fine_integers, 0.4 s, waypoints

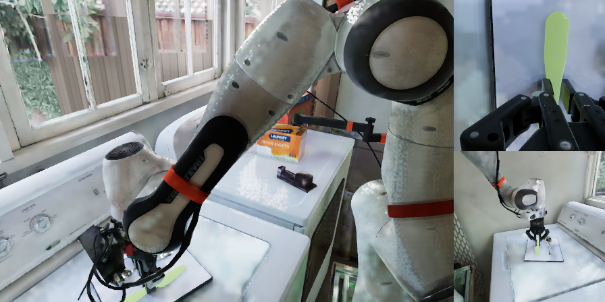R 477 95 30, 0 -1 -100, 89 -47 0, 16. Camera 130 475 606, 34 -83 -44, -93 -38 0
47709,9498,2981,26814,16193,-124,1627

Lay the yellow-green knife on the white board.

46602,9847,3173,26980,16124,-50,0
